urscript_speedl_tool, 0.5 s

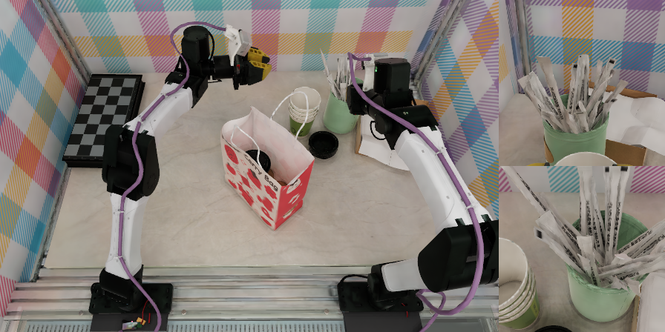R 256 657 593, -5 57 82, 100 -1 6, 22. L 33 648 681, 98 8 17, 17 -2 -99, 25. Camera 949, -1 86 51, 100 1 0

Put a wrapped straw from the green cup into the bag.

speedl(in_tool([-0.036, 0.017, 0.040, -0.05, 0.06, 0.03]), a=5) # right
rq_move(193) # right
speedl(in_tool([0.000, 0.000, 0.000, 0.00, 0.00, 0.00]), a=5) # left
rq_move(184) # left
